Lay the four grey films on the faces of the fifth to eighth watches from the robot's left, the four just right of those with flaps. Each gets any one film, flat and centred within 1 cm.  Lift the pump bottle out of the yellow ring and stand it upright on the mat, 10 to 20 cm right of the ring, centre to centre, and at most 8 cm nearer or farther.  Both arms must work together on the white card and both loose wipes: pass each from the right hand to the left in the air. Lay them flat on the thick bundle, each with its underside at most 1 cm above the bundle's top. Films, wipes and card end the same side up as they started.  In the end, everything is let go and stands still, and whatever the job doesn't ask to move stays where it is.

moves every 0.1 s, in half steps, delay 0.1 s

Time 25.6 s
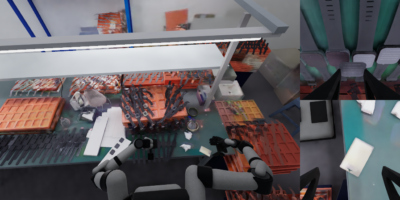C551 R610772352451587502503500600089e614678283 L498786368500593536400501499032e429727296

L515496509500500502500
L511496509
L511496509
L512496507
L510496507498500502500
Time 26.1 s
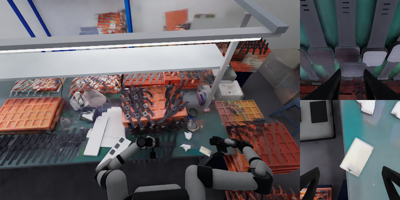C551 R610772352451587502503500600089e614678283 L502787370500594535400500498032e432728299

L509496509
L505494508
L502492506
L498494504
L498494504
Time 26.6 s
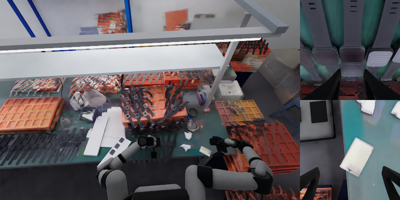C551 R610772352451587502503500600089e614678283 L503787370499594534400500498032e434728300

L498494504
L498494506
L500496504
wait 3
L502504498
L502508496
L502510494
L502510494
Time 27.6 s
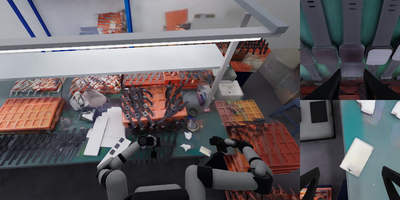C551 R610772352451587502503500600089e614678283 L503786370499594534400499498032e434728300

L502512494
L504514494
L504516494
L506512494
L504512496
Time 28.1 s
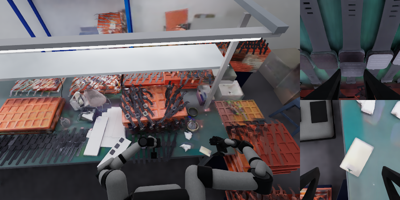C551 R610772352451587502503500600089e614678283 L503788370498594534400498499032e434729300

L504514498
L504516496
L504514496
L504510496
L504508498
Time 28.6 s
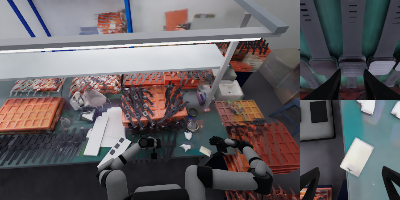C551 R610772352451587502503500600089e614678283 L503791369498594534400498499032e435730299

L504510498
L504512498
L504512498
L504510498
L502512496
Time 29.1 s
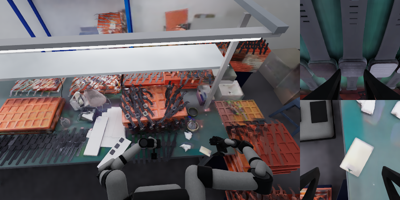C551 R610772352451587502503500600089e614678283 L504792370498594534400499499032e435730299

L502514496
L500500500500500500500
hold
hold
hold
L500502500500500500514
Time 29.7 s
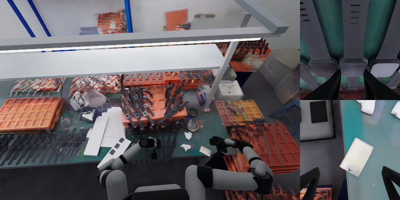C551 R610772352451587502503500600089e614678283 L504792370498594535400499499032e435730300

L500500500500500500512
L500490500500500500508
L500478500
L472474498502504500500
L440474498504508500500
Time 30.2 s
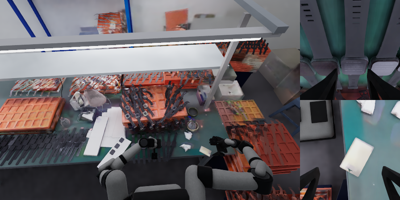C551 R610772352451587502503500600089e614678283 L504790369499594535400499500042e434729299

L424484495502508502500
L422490495502512502500
L428490491502516500500
L426492491502516500500
L424496493502516502505
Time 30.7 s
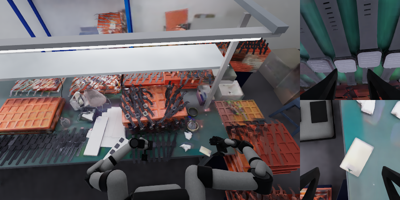C551 R610772352451587502503500600089e614678283 L488788366504594534401500511042e422721294

L424496491502516502505
L428494491502514500500
L426494491502516500500
L425498487502518502500
L429500485502516502500
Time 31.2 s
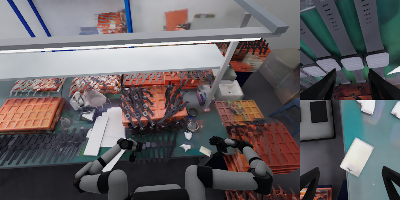C551 R610772352451587502503500600089e614678283 L471787363509593535403499526046e412713288

L429502483500514500505
L429500483500516500505
L427500485502516502500
L429500483502516502500
L431500483502516500500
